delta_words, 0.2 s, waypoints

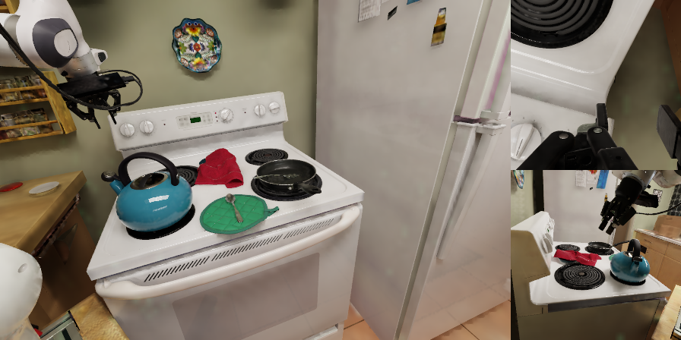R -485 135 728, -16 90 40, -82 11 -56, 42. Camera 394, -4 43 90, 100 9 0

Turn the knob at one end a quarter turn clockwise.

R left 26 down 8 away 101 tipaway 9 cw 12 tipleft 10 open 1
